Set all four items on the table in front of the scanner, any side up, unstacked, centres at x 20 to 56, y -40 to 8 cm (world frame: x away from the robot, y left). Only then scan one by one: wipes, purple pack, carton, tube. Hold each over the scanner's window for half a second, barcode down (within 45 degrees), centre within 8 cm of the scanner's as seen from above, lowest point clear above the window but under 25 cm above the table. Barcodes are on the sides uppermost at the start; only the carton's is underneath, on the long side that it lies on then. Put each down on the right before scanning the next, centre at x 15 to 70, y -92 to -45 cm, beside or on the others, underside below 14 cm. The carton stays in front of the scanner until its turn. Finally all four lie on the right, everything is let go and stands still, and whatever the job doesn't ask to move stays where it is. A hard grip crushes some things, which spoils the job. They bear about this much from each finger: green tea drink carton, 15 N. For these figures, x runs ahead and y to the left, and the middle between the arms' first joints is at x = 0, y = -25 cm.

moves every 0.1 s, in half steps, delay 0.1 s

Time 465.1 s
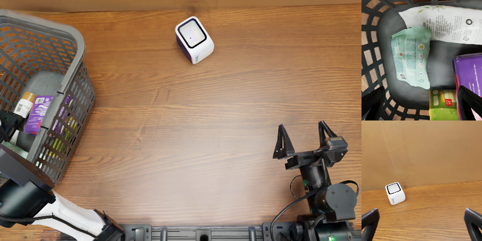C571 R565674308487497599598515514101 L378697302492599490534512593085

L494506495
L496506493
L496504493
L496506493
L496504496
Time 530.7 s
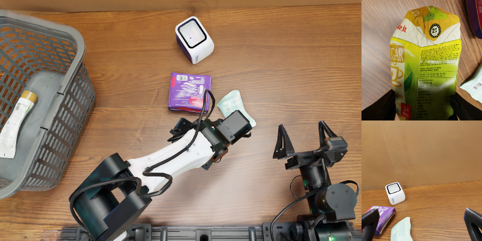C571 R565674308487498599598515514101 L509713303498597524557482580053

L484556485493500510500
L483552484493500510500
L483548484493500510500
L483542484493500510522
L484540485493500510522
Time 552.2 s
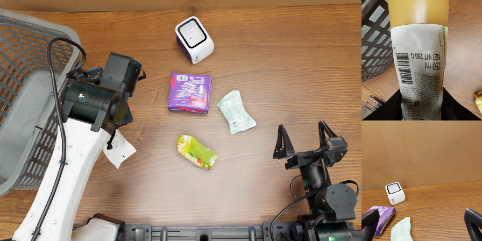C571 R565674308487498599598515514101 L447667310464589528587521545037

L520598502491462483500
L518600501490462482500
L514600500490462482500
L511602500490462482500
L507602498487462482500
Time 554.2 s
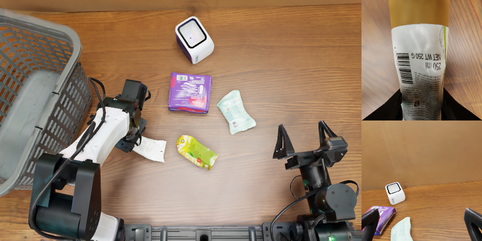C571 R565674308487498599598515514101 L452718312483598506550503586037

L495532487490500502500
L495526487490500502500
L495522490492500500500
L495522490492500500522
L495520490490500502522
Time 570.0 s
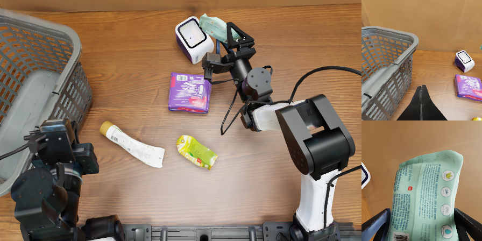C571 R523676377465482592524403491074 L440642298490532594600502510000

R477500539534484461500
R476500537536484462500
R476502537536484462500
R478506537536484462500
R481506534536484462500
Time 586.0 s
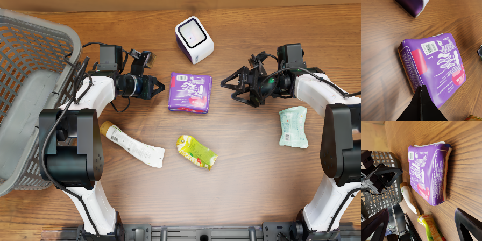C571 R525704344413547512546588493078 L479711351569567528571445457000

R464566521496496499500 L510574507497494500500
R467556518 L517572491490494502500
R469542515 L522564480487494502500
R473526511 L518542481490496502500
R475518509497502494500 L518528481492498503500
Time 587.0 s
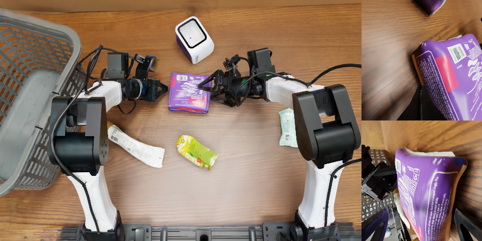C571 R510716348411546507546589495078 L481722354568566531572445458000

R471506511497506494500 L504508493
R480502509498506496500 L504502496
R480498509 L506500497
R480496509 L507498496
R479496508 L506498497
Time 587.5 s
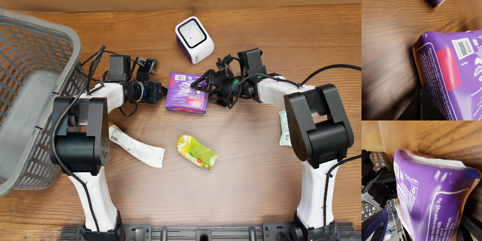C571 R504717349412547508547588493078 L481724353567568530574445461000

R482496508 L504496498
R487496507 L501494501
R495496509 L501494501
R499494507 L501494501
R502490507503502497495 L501496501
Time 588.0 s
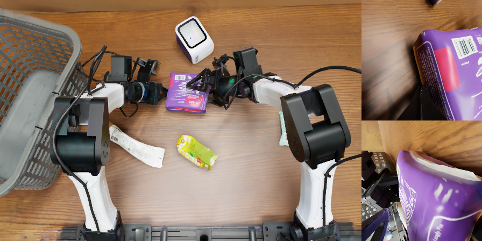C571 R502716349412547508547588492078 L481724352567568530574445461000

R503486506503502497495 L501496501
R503484506503502497490 L501496501
R503480506504500498490 L501496501
R503480508504502498490
R503480508507502498490
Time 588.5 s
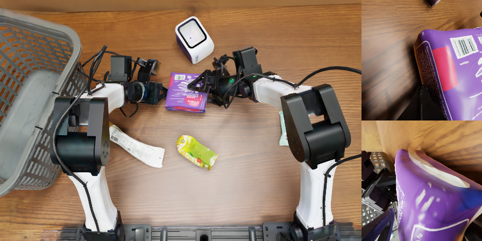C571 R502716348413548507547588490064 L481724352567568530573445460000

R503480508507502498490
R503482508507502498490
R503482508507502498490
R503482508506500500490
R502482507506500500490
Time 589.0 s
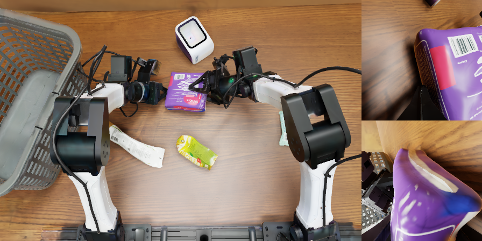C571 R502716349413548507548587490049 L482724352567568530573445460000

R502482507507500501490
R503484506507500501490
R502486504506500500495
R503492503503500500495 L496498502
R501498501501500501495 L496498502
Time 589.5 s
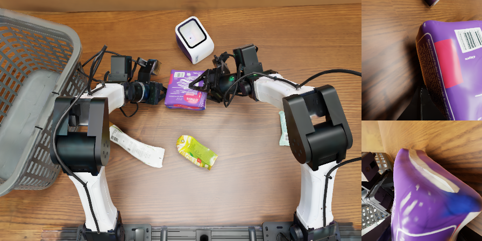C571 R502714349413548508548587492047 L482724352568567529573444460000

R501502501500500500505
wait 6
R508472500 L483474503
R517442500503500500500 L468448505
R519420509517500500500 L466404509509498503500
R521406525531502499500 L467366521518496504500
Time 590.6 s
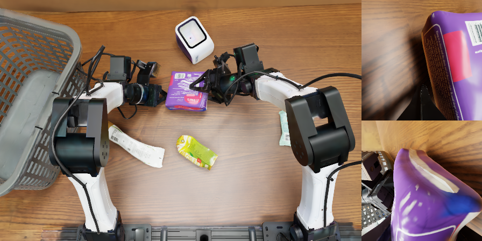C571 R503711348414550507549587491047 L480723349567570525573442464000

R518428531538504498500 L478364506524492509500
R514458529538504495500 L484386491527488515500
R511484527532504492500 L484422476520484516500
R512498519528506491500 L476448458512478517500
R512498517528506491500 L470458453512476517500
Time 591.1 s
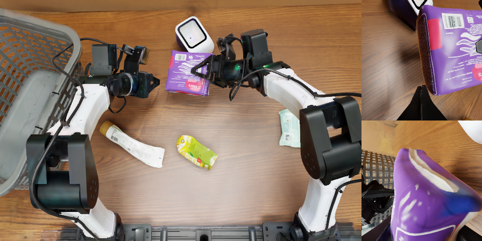C571 R504697355413546520549586514047 L476698348561568540578453460000

R512496514528506491500 L469452449515474517500
R509504505518504492500 L477466470512480514500
R509508505518504492500 L472470468510480512500
R509506508521506492500 L465472461510478512500
R509502511527506492500 L459460450515476514500
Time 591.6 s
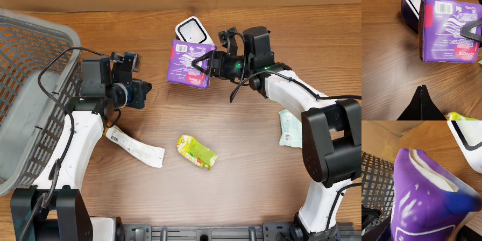C571 R504693359415543531551581529047 L471687339550568554586463465000

R509504505518506492500 L467468468512480511500
R509504505518506492500 L464474466509480511500
R507504507522506491500 L459480459507478513500
R506500511528506491500 L455468449512476514500
R506500511528506491500 L448454451517472514500
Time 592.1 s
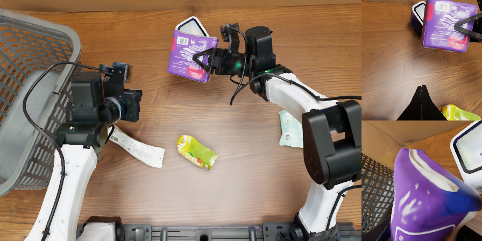C571 R505689364417537542554571544047 L466675329539562568592474470000

R503500511529506489500 L443456452515472514500
R502502510528504491500 L442464454512470514500
R502500510529504489500 L444464455515470514500
R500504508529506489500 L442464454515470514500
R500510508527506489500 L442464454513470512500
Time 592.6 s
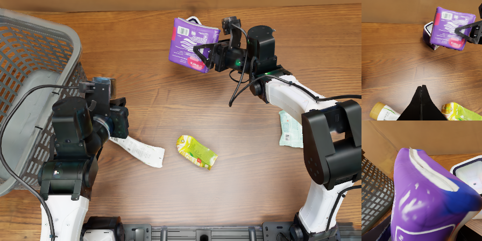C571 R506684369419529551557558558047 L458664319526554580596484479000

R499512510527506489500 L442462454513470512500
R499516513527506489500 L444458455516470512500
R500524514524506489500 L445452456517470514500
R500534514522508488500 L444446455519470515500
R500544517522508488500 L442438454520470514500
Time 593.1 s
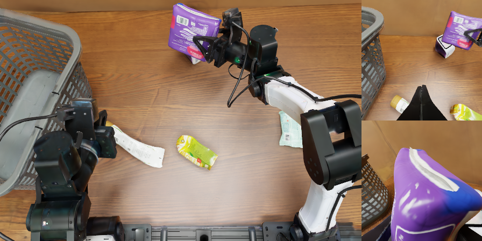C571 R506675373421515559560537571047 L450653306509544589600493493000

R499556518518508487500 L445436456520470514500
R498562523521508487500 L454440462519474515500
R498556528528510485500 L457448464516476515500
R497550533534510485500 L465466478509482511500
R497544535536510485500 L474478489506488508500
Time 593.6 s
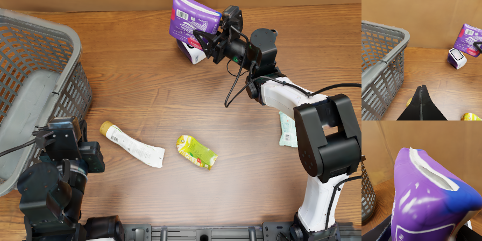C571 R506674377423502564564514576047 L443643298495533594600499506000

R495536540541510486500 L483488498503492506500
R497528541542510488500 L487492499502494504500
R498528542541512486500 L490492499502494504500
R501532542541512486500 L490492499500494503500
R503532544542514488500 L490492499
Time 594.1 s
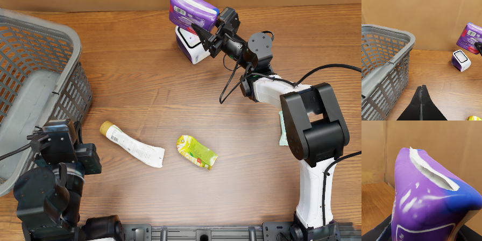C571 R505671383425486564566486574047 L442643298492532594600500508000

R504534542541514489500 L494494500
R504536542539514488500
R505536544539514488500
R507534542541514489500
R511536541541512489500
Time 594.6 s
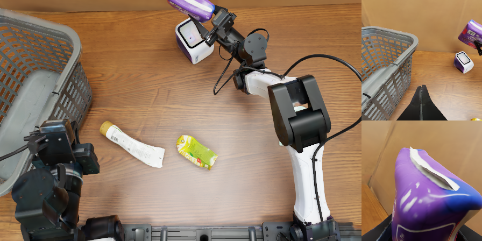C571 R503668389426467559567458561047 L441642298490531595599501510000

R512540539538512489500
R515542536535512489500
R514544529524510492500
R511546527524510492500
R511544527527510492500
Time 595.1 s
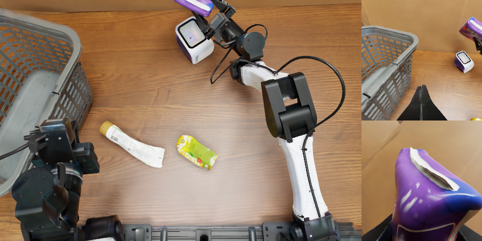C571 R504666394427454550567438541047 L441642298490532594599501510000

R512546525522510494500
R513552524525510494500
R516552524531512493500
R516554521531512493500
R516558518525512494500
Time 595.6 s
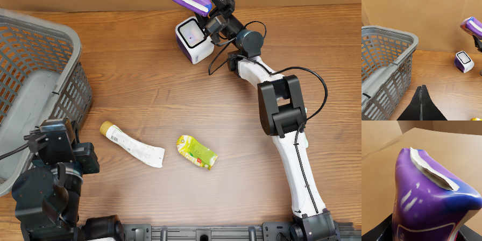C571 R504664397427444538566428520047 L441642298490532594599501510000

R513556515514510497500
R513554515504508498500
R513550515496506499500
R512550517492504500500
R513552518490504502500
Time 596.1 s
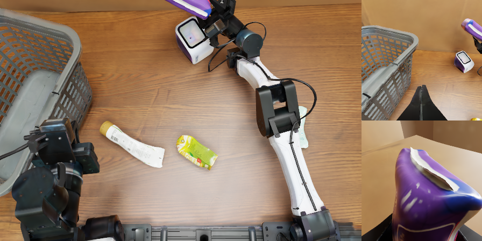C571 R504665396426441532564424507047 L441642298490532594599501510000

R515550519489504503500
R513548518487504502500
R512530514490504502500
R506510508494502503500
R503508506494500503500
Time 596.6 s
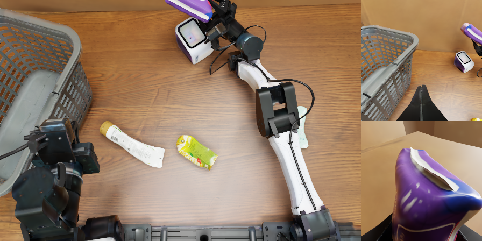C571 R505670398426442535564424508047 L441642298490532594599501510000

R500506503
R499508501
R499508501
R497508500
R497508500
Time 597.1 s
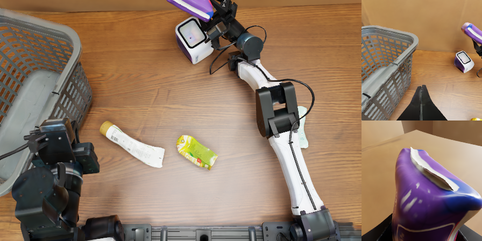C571 R506670399427441536565425509047 L441642298490532594599501510000

R497508500
R497504500
hold
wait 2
R506498505490502505500
R515494514481502512500
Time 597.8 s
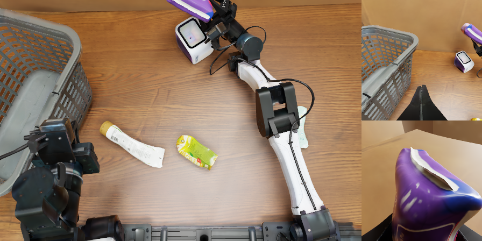C571 R506673399427443538565425512047 L441642298490532594599501510000

R526472516472504521500
R537428513473506529500
R546400510474508533500
R551376504477508536500
R557376498480508539500
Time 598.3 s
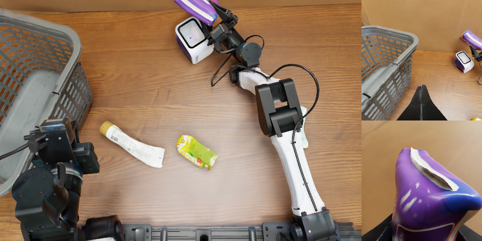C571 R510684403434451557572438530047 L441642298490532594599501510000

R562390498478510540500
R568406495477510542500
R572414494476512543500
R575416491479512546500
R575414488481512546500
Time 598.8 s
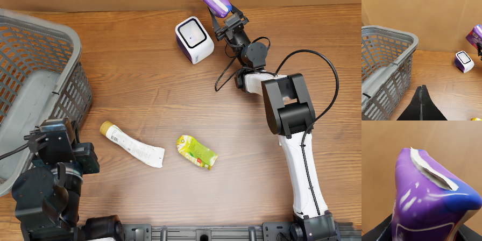C571 R521681404452457576587467537047 L441642298490532594599501510000

R577418485484512549500
R579422484484512549500
R580426479486512550500
R580428477489512550500
R580432474490512551500
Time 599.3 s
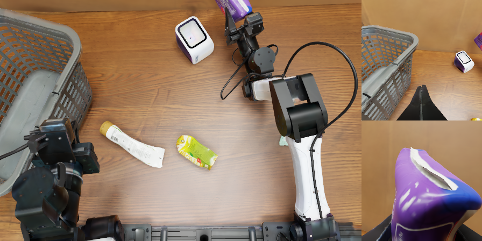C571 R534683401469465588595497532047 L441642298490532594599501510000

R580438471492512553500
R581442469492514553500
R580444468493514554500
R580444468494514553500
R580448468494514553500
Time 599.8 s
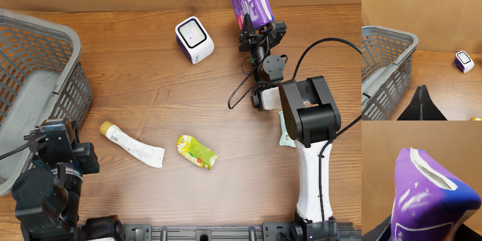C571 R548688396489476596594530518047 L441642298490532594599501510000

R578452467494512553500
R577454465494512553500
R575456467494512553500
R573456467496514554500
R573456467497514552500
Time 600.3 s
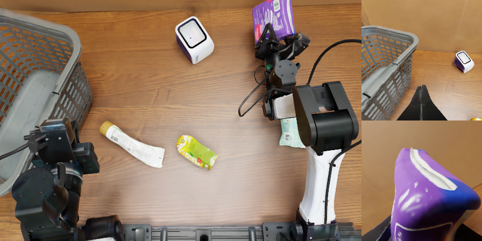C571 R564694389506493600581559499047 L441642298490532594599501510000

R570458467497514552500
R570460467497514552500
R568460468500514552500
R567460470500512552500
R566464471499512551500
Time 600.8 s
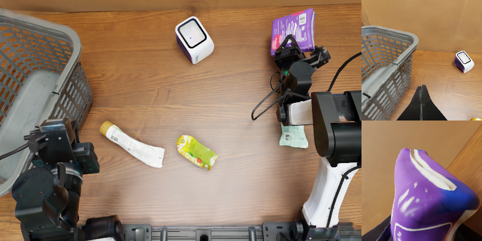C571 R579700381519514597557579478047 L441642298490532594599501510000

R563464471500512550500
R556464473501510551500
R552466475501508551500
R550468476501508551500
R550468479500508550500
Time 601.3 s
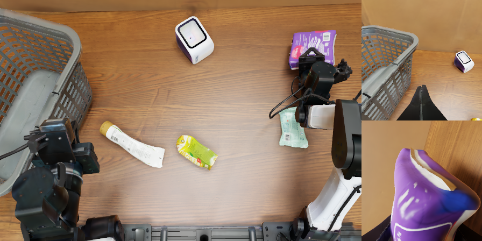C571 R594707373526535590526587458047 L441642298490532594599501510000

R550468479500508550500
R543470486504506545500
R534464496508504538500
R516454509513498527500
R506462517513496515500
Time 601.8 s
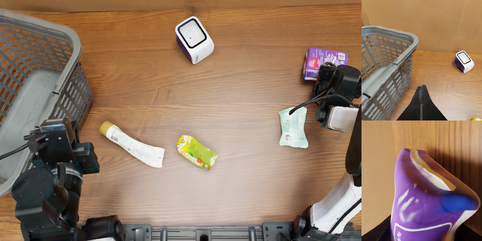C571 R606714364523553582492584447047 L441642298490532594599501510000

R501472520513494507500
R501480520513494504500
R502486518511494503500
R502490516509494503500
R499494513507494501500
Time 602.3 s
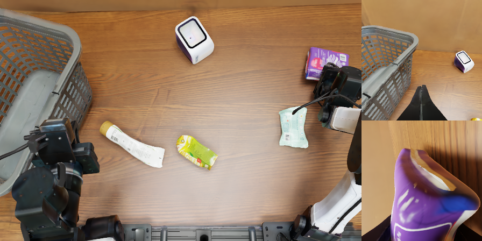C571 R606715365521552583489585449047 L441642298490532594599501510000

R499500513506494500500
R497504511506494500500
R497508509503494500500
R497508506
R496506504
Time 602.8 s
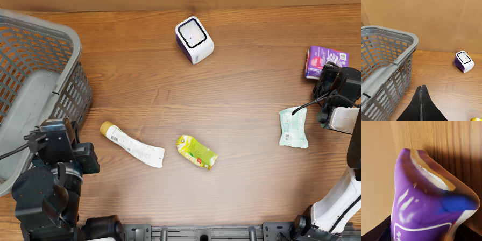C571 R607716366521549584489587452047 L441642298490532594599501510000

R496506504500494500515
R494506503500494500515
R496502504500494500509
R497488506504494498500
R499484507504496498500
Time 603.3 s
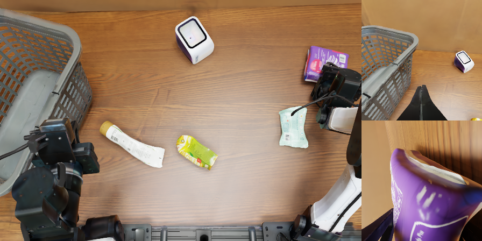C571 R606719365520551583488586450061 L441642298490532594599501510000

R499484507
R500484506
R500486506
R500486506
R502486504
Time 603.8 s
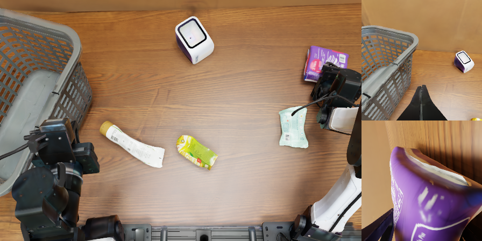C571 R606719366519551584489586450061 L441642298490532594599501510000

R502486504
R502486504
R502486504
R502486504
R502486504
R502488504
R502492504
R500496503
hold
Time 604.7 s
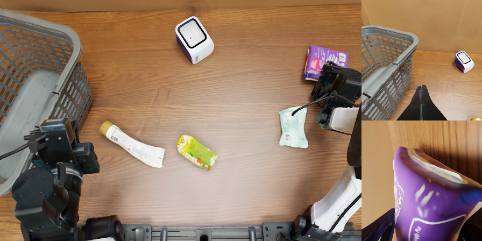C571 R606717366519550584490587451061 L441642298490532594599501510000

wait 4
R495498485
R492498468
R486498442
R482508420494500503500
R479494414493498502500
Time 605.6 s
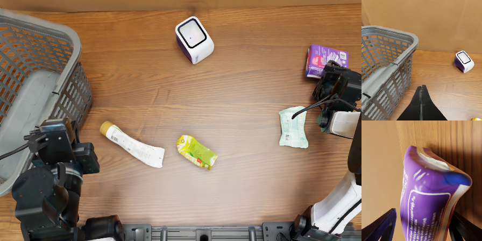C571 R605713361520547586491589454061 L441642298490532594599501510000

R478476416492498500500
R467466425493490493500
R458472430493482487500
R443502438488470481500
R429524441488462475500
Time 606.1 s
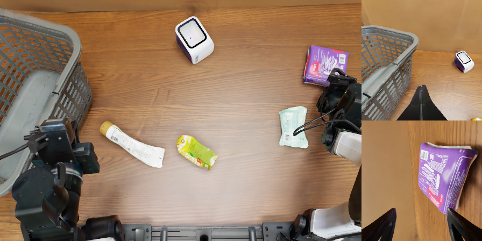C571 R600699349517543589499590457061 L441642298490532594599501510000

R422538443486458471515
R414540446486454468515
R411532449489452468507
R414530449491450466500
R414534446491450466500
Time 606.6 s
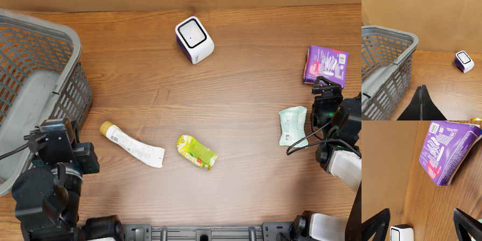C571 R589699342504541591525588459075 L441642298490532594599501510000

R412538444489450465500
R411540443489450465500
R414540443491452466500
R416540443492452465500
R416542443491452466500
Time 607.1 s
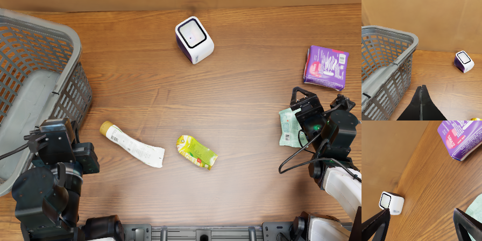C571 R574697334486541590555579472075 L441642298490532594599501510000

R419542443492452465500
R419542443492452465500
R421544441492452465500
R423544441495452465500
R426544441495454465500
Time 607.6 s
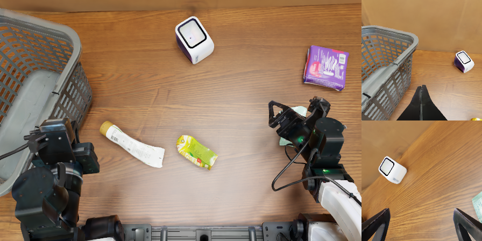C571 R559697326470544584576565493075 L441642298490532594599501510000

R426546441493454463500
R429546441493454463500
R435544444496456463500
R436538448499456463500
R439536451499458463500
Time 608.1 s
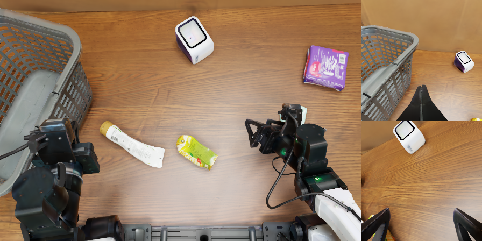C571 R543699317454551573585548520075 L441642298490532594599501510000

R441532455500458462500
R442522459503458462500
R441514463505458463500
R442516462506458464500
R442518462505460463500
